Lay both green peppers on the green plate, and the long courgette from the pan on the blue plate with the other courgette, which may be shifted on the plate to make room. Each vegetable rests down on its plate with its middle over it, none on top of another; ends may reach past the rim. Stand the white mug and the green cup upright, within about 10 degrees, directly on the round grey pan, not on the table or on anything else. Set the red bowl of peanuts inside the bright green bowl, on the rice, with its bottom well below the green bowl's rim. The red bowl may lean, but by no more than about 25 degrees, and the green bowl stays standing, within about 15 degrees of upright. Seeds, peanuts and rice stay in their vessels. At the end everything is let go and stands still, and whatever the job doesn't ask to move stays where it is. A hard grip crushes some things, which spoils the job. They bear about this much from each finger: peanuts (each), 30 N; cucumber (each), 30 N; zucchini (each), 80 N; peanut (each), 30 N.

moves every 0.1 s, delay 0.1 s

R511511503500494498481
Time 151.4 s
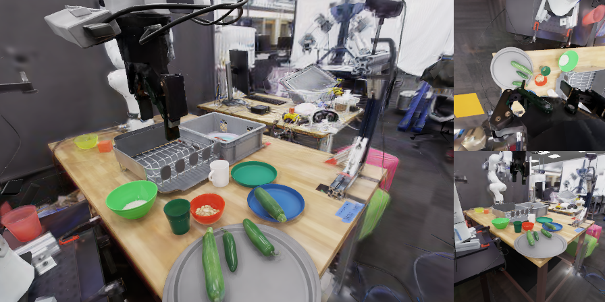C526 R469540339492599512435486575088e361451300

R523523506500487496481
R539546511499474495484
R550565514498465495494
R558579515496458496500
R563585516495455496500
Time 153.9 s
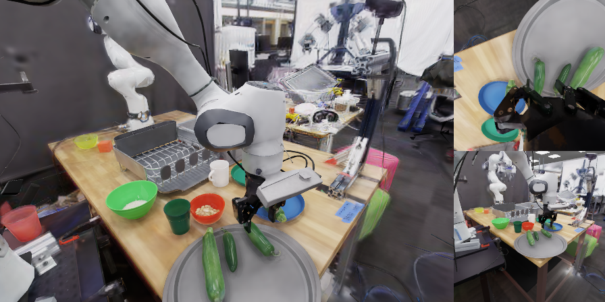C526 R516612354500600500410500455069e427471345

hold
hold
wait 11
R503515500500498498500
R508529501500495497500
R509541501500495496500
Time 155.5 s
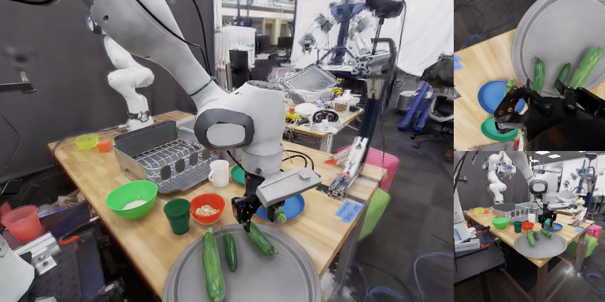C526 R516612355499600501411500455069e427471345

R510551501500497496500
R510547500499498497500
R511538500499499497500
R508525501499499499500
R504515501500499500500
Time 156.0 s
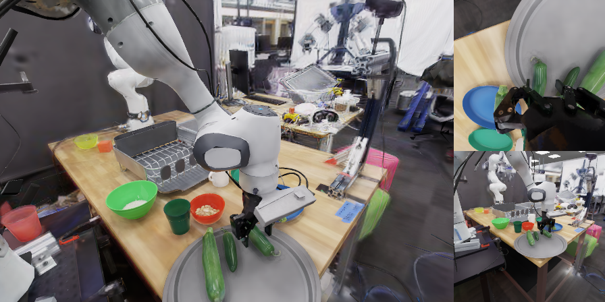C526 R514624354500600500412500453069e432476347

R505510501
R506508501
R506508501
R506508502
R505508502500499499468
R506507502500499499468
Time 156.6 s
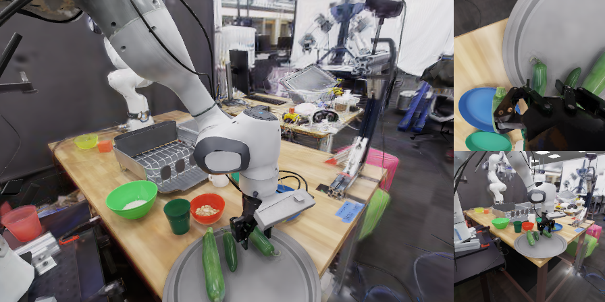C526 R514626354499600500412499452067e433478347

R506506501500499499471
R506505501500500499482
R504503500500500499492
R502501500
hold
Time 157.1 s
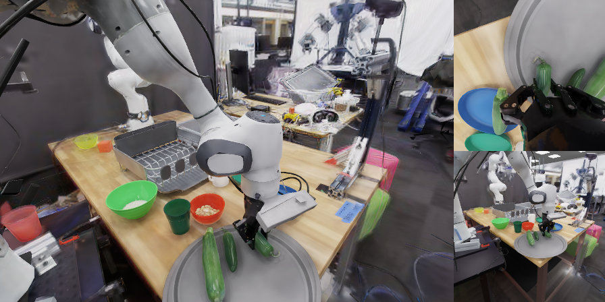C526 R515627354499600500412499452037e434479347

hold
R496489499499500501500
R492477498499500502500
R492461506
R491446513
R494448523499500502500
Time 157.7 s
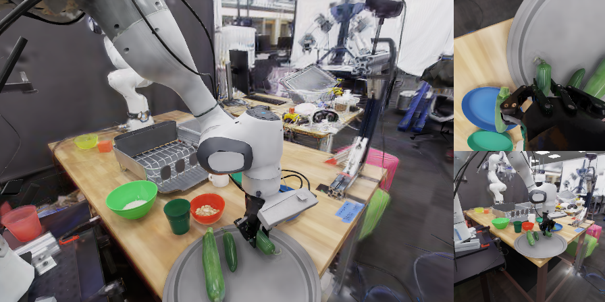C526 R516624355500600500413500451037e433478347

R496458530499501500500
R494473521
R491485510498502502500
R489490500497502503500
R490491495497502503500
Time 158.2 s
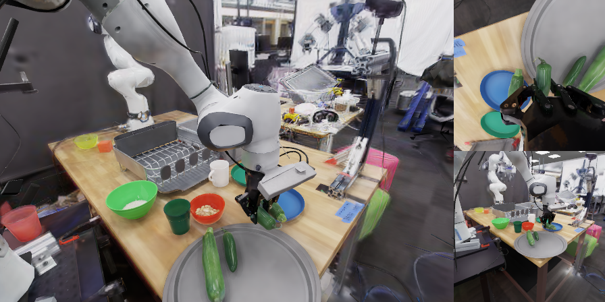C526 R518614364502600502413503450037e428473348

R490491494497502503500
R490491495497502503500
R491491497498502502500
R493491500
R495493501
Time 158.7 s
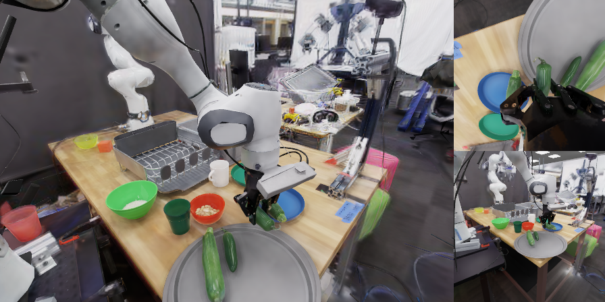C526 R517614363501600500413500451037e428473348

R495496500
R496500498
R497501498
R499502499
hold
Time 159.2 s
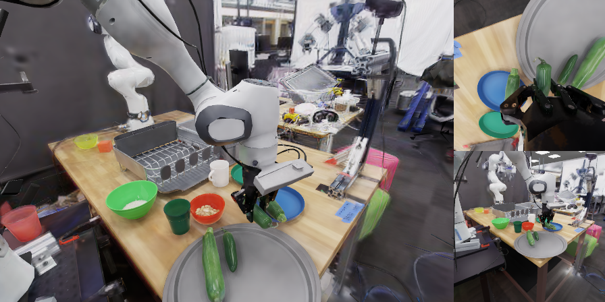C526 R515612363500600500412500452037e426471347

R503501500
R503500501
R503500501
R503500501
R503500501
R503500501
R503500501
R502500501
R502501500
hold
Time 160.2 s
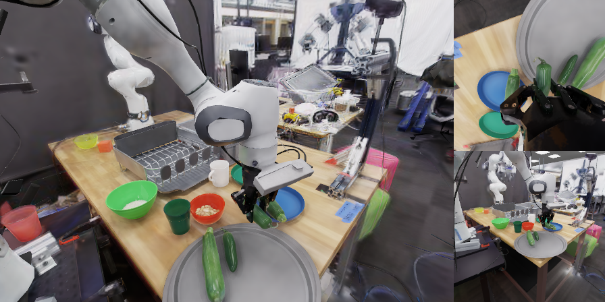C526 R515612363500600500412500452037e426471348

hold
R497493506500499502500
R494486512499499503500
R498486543500497502500
R502488572500496501500
R502492593500495501500
R502498602499494502500
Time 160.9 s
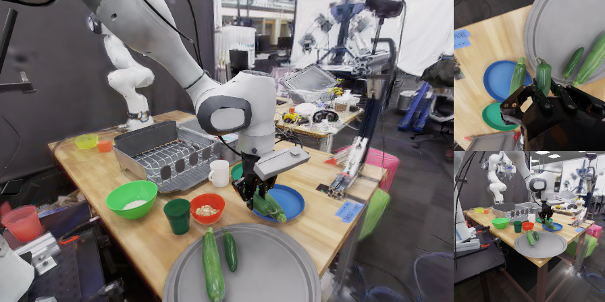C526 R516608371501600500414501449037e425471349

R503505601499494502500
R506509598498495502500
R508511594497495502500
R510511593497495503500
R510511578497496502500
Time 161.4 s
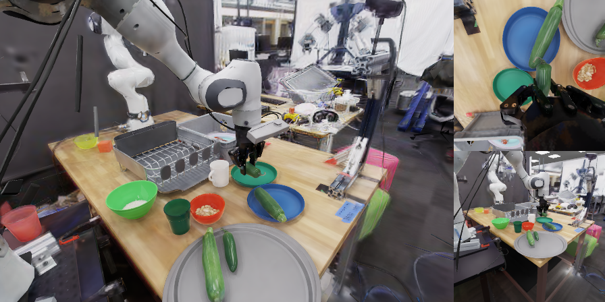C526 R514605414502600502420503440037e424479361

R511512563497497502500
R510512537497499502500
R508512518498500502500
R506510505498501502500
R503508500498502502500
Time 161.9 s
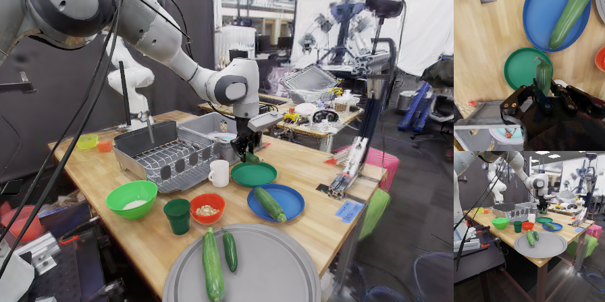C526 R515606433502600502423503436037e426489369

R502507499498502503500
R501506499498502503500
R501506499
R501505500
R500503501
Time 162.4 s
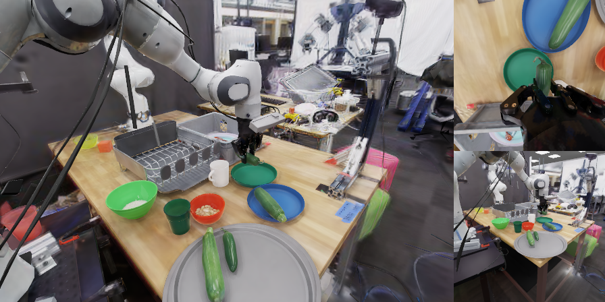C526 R516607433500600500422500437037e428491370

hold
hold
hold
hold
hold
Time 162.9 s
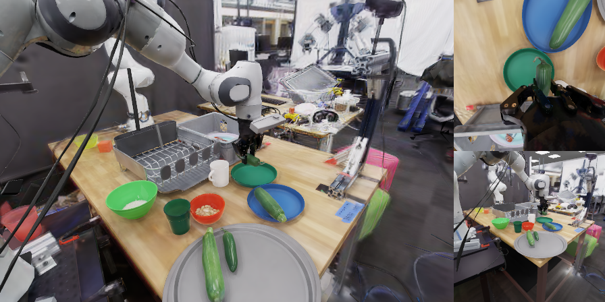C526 R516608434500600500422500437037e428493370

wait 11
R503514501501500499500
R508529503502500497500
R509545502502500497500
R510557502502500497500
R510554502502500497500
R511544503502500498500
R512529506503500498500
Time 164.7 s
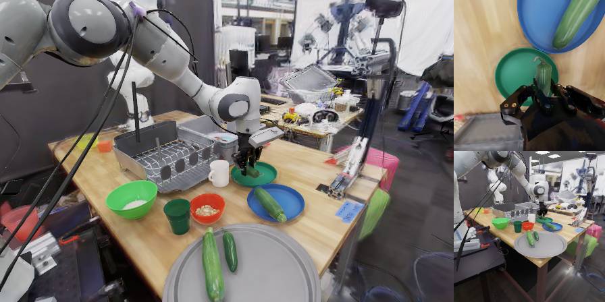C526 R516620432500600499422500437037e430498372

R513518508503500498500
R509511505502500499500
R504508501501500500500
R503507501
R504507501
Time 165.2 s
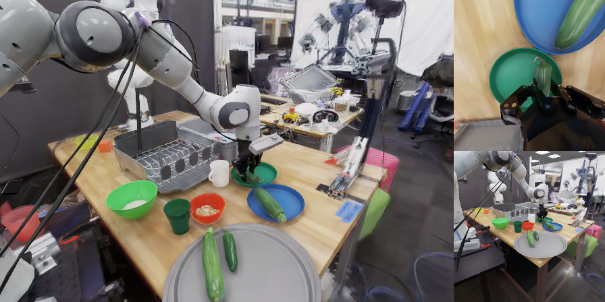C526 R515626432500600499422499438037e431501372

R504507501
R504507501
R504507501501500500508
R504507501501500500508
R504506501501500500506
R504505502
R504503503
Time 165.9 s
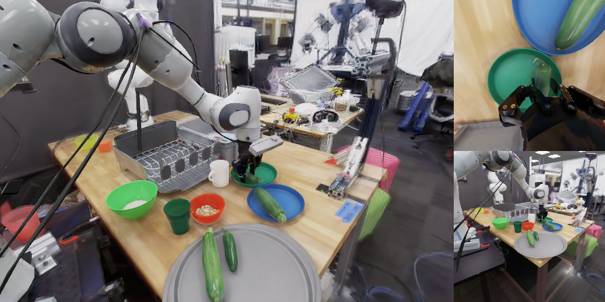C526 R515627431500600499422499438044e431502372

R504502504
R503501504
R502500503
hold
hold
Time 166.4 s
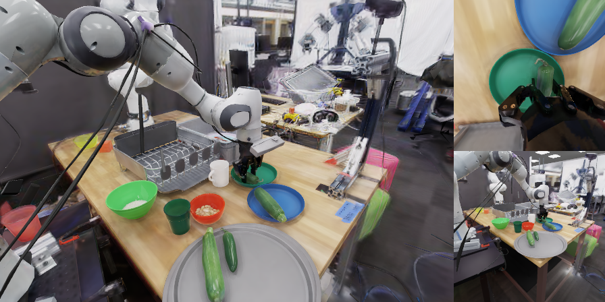C526 R516628432500600499422499438044e432503372

hold
hold
R495488495499499501500
R491477490498499502500
R488462478499501502528
R483449464499504502528
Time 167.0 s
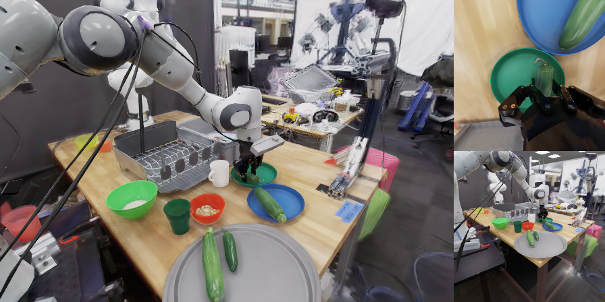C526 R517626432500600500422500437046e432501371

R477453441499508502525
R472461423499511501515
R463473408499513501506
R456482400500514501500
R450486397500514501500
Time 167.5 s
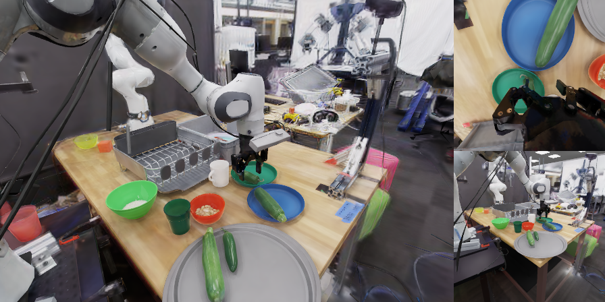C526 R516615413501600500416500446073e428486364

R448485397500514501500
R447484399500514501500
R448482401501514501500
R448482403501513500500
R449483404501513500500
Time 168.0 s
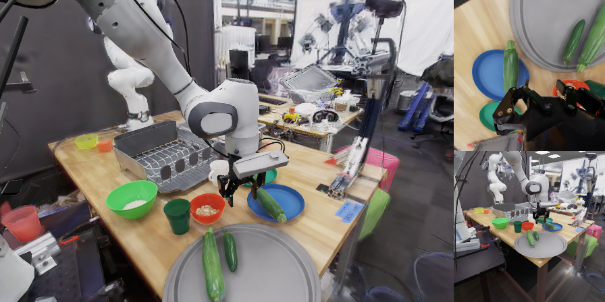C526 R506613377500600499407500462073e423470351

R449483405501513500500
R450484407502514501500
R451485411502513500500
R453485414502513500500
R460494438502510500500
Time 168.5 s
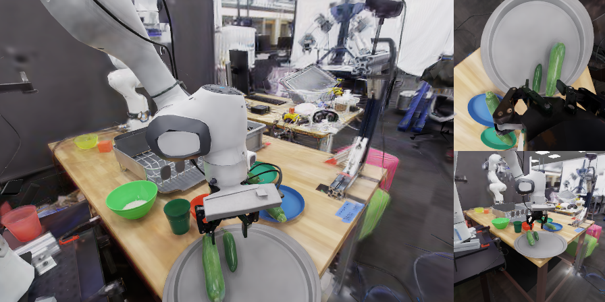C526 R496611340500600498402500479073e417461337

R468503462502506500500
R476505485502503500500
R483504498
R487501503
R489500503
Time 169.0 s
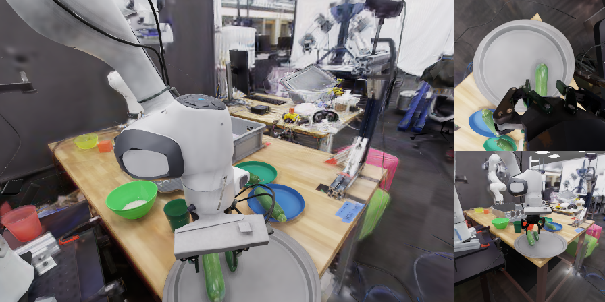C526 R490611326500600499401500486073e415458331

R489499501
R489499500
R490499500
R492497501
R495496501
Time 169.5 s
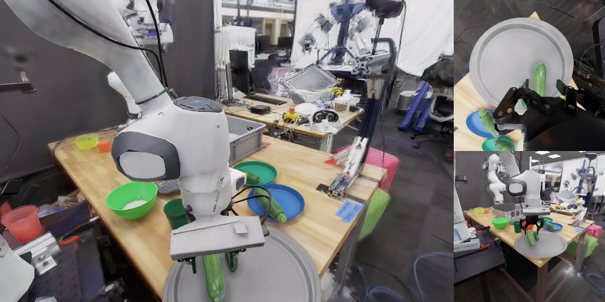C526 R488612326500600499401499486073e415458331

R498495502
R500496501
hold
hold
hold
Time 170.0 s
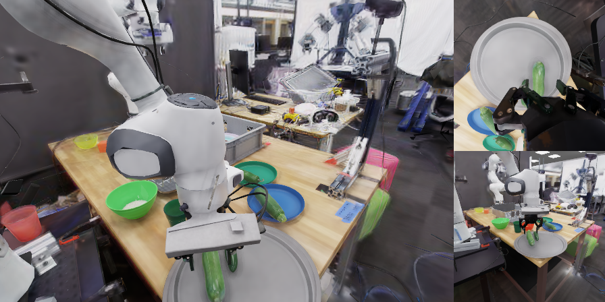C526 R487611327500600500401500486073e413457330

R500502499
R500502499
R500502499
R500502499
R500502499
R500502499
R500502499
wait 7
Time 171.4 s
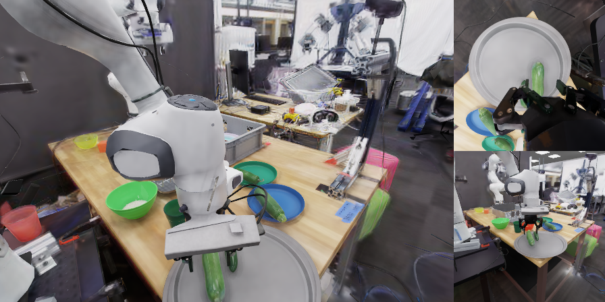C526 R486611327500600500401500486073e414458331

R502499501
R506514502500498499500
R511528502500497498500
R511540501500497497500
R509548499
R506542497
R506532497
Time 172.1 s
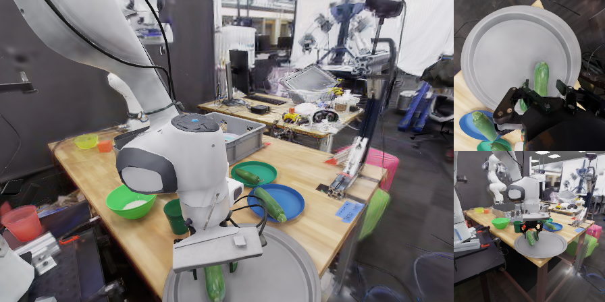C526 R488619328501600501401501483073e420462332

R503518497499500500500
R500507498499501501500
hold
hold
R501498500
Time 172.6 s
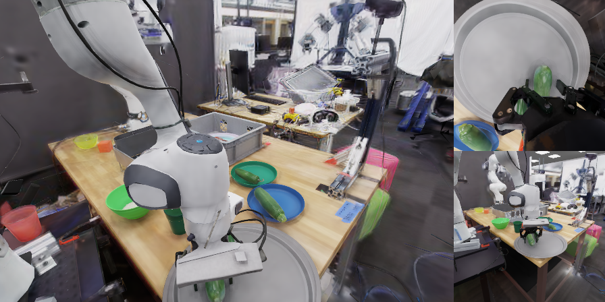C526 R487627327499600500401499483073e427467334

R501498500
R500498500500501500460
R500498500500501500460
R499498500500501500460
R499499501500501500460
R499499502500500500460
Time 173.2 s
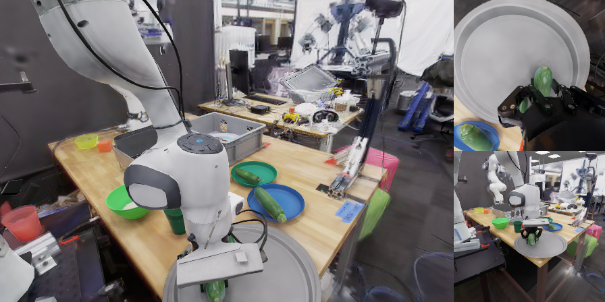C526 R487627327500600500401500483049e427467334

R499499502500500500460
R496487501500500501460
R492475500500500502460
R499459505
R507446511
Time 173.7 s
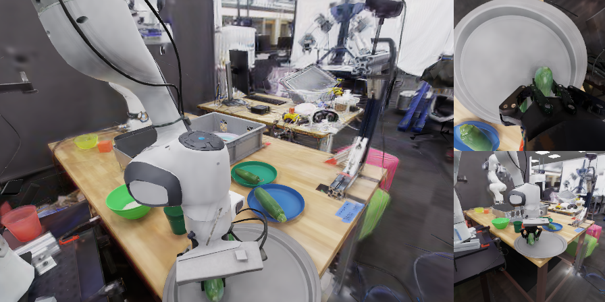C526 R487625327498600499401498484041e425466335

R517453517501500498490
R524465520501500497490
R519480514
R511492506
R505498499
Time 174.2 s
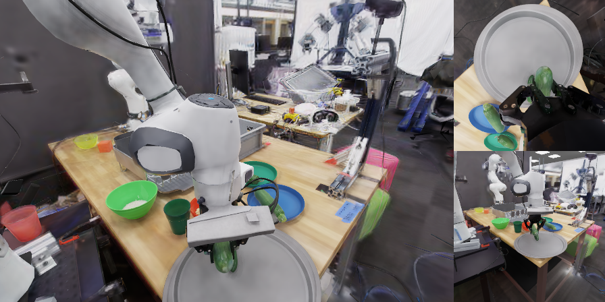C526 R493612333500600501401500484041e417460334

R502500496
R502500496
R503500496
R502500497
R502500498
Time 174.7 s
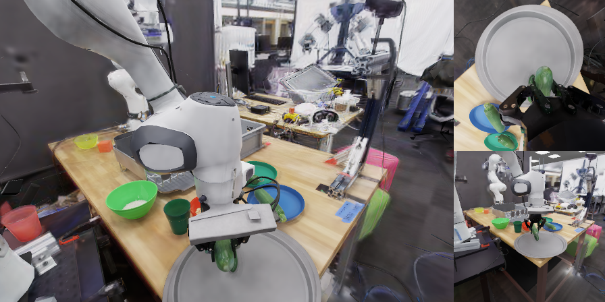C526 R493612333500600500401500484041e417460334

R502500499
R502500499
hold
hold
hold
hold
